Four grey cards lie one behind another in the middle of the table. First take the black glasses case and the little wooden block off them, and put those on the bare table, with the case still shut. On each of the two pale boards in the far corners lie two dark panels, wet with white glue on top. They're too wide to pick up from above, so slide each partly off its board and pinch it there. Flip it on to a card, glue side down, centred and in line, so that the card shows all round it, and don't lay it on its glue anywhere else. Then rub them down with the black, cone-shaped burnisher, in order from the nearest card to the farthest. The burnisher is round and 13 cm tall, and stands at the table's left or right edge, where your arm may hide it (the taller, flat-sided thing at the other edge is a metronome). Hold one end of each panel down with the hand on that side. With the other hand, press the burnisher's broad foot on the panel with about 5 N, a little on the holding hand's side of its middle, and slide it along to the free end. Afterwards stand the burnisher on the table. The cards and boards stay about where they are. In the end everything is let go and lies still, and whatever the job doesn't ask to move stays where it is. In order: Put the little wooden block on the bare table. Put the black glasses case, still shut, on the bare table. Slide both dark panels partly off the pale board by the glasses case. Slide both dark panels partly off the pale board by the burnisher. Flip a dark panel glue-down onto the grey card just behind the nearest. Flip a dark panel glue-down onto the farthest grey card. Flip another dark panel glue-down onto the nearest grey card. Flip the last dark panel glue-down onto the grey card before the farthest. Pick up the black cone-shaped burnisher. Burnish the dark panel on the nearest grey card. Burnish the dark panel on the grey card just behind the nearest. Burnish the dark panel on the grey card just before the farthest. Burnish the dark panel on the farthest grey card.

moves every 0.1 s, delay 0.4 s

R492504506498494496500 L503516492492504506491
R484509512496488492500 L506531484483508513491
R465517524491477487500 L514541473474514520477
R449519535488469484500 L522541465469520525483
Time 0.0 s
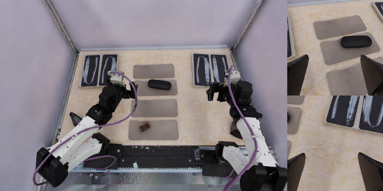C561 R586703366486549586599506513090 L474691371533521592594487469090

R439519541487464483500 L527537458467524527486
R436520540488462484500 L524538454466525528500
R435518535489461485500 L519539450466524529500
R433518531489459486500 L515537448467524529500
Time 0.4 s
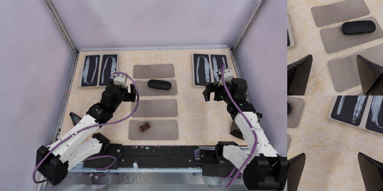C561 R578710371477560577596500529090 L477699366536542583593494463065

R430520524487458488500 L512536446467523530500
R429522518486457489500 L509535445467523531500
R428522513486457490500 L509534446469522531500
R427521509486458491500 L509532448470522530500
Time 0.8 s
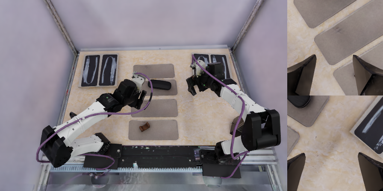C561 R559719385464575555578493562090 L487711354537576554581502442063

R428521508489463494500 L508533455475519526500
R431521508492468496500 L507533463479516522500
R450519501494478498500 L501527474485510515500
R467515497495486500500 L498520484491506509500
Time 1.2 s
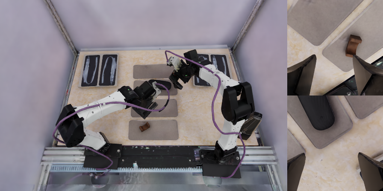C561 R537726396457585530548494587090 L493723340519596521565504424063

R485508489495492501500 L496508491495503504500
R491499491497495502500 L497502494497502502500
R492495493498496503500 L497501495497502502500
R492495493498496503500 L497501495497502502500
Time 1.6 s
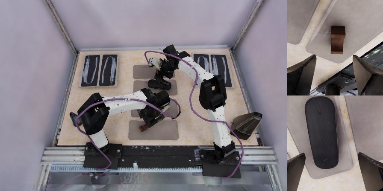C561 R520734402455588516526495597090 L496734332502600503554501416063

R492495493498496503500 L497501495497502502500
R492495493498497503500 L497501495497502502500
R492495494499497502500 L497501495497502502500
R493496496 L496500496498501502500
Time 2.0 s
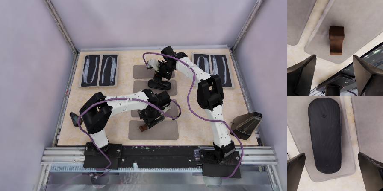C561 R520735402456588515524496597090 L496734332502600502554501416063

R495497497 L497500497
R497499498 L498499498
hold
R501502500
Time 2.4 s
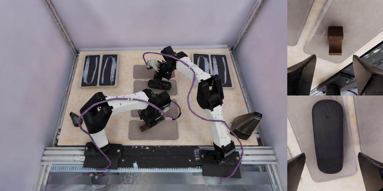C561 R518734400454588512522498597090 L495734331501600501553500415063

R501501500
R502501500
R502501500
R501502500
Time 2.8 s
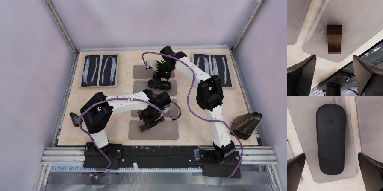C561 R517733400453587512521498598090 L495734331500600500553500415063

R502501500
R502501500
R501502500
R501502500
R499506503501501500500 L505506503501500498500
R496510506502501501500 L509512505502500496500
R493521507 L507523504502500497500
R491530507501501501500 L504534503
R492535504500500500500 L498536499500500501500
R493536500498500499500 L496533499499500502500
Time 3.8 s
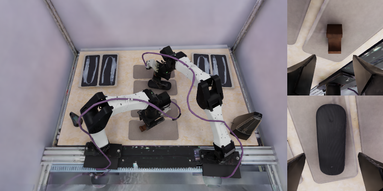C561 R517734400453588512521498598090 L495734331500600500552500415063

R495526499498501499492 L498520500500500501489
R496515500499501499492 L499512500500500500489
R497508501500501500487 L498507500500500499484
R498506501500501500492 L497506500500500500491
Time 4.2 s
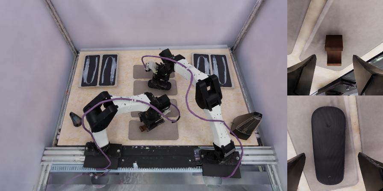C561 R516741401453587512521498598090 L495742331500600500553500415063

R499506501500501500487 L497506499500500500486
R499506500499501500492 L497505499500500500491
R499506500499501500494 L496505499500500500494
R499505500 L497504499
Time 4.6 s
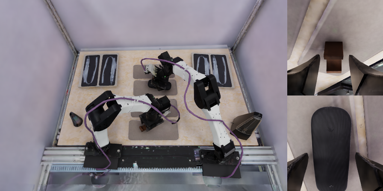C561 R515744400453588511520498598078 L496745331500600500553500415047

R499505500 L498502500
R499505500
R499504500499501500491 L500500501500500500489
R499502500500501500491 L500499500500500500489
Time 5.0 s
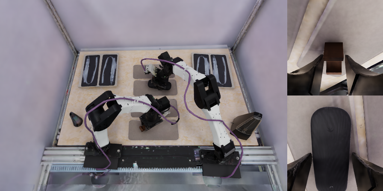C561 R515745400453588511520498598068 L495746330499600499552500415036

R499499500500501500494 L500499500500500500493
R499498500
R500498500
R500498500
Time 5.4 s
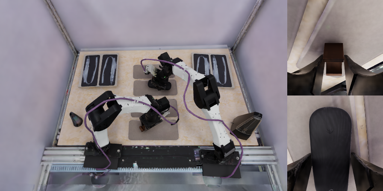C561 R515746400453588511521499598062 L495746330500600500552500415030

R501498500500500499490 L499499499500500501489
R501498500500500499490 L497499499499500501489
R502496498499500499489 L494494497499500503488
R504495496498500498490 L490488495498500504490
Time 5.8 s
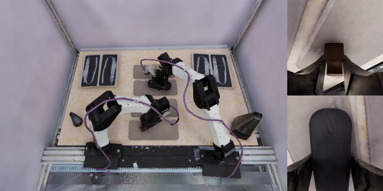C561 R515747400453588511521499598059 L495746330500600500552500415028

R505483495499500498490 L488474496498500504490
R506470494 L486460498
R512456493502500500490 L479452507501492499490
R516443493505500502490 L470451514503485496490
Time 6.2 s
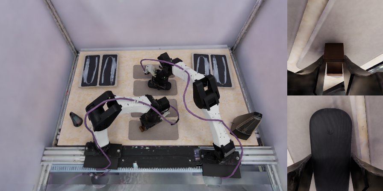C561 R515747400453588511521500598057 L494746330499600499552500415027

R533442486508502504490 L446465519502473497490
R550448478509504504490 L429479520501465499490
R564462468507505503490 L416492512498459501490
R570473469507506503490 L413497506497457502490
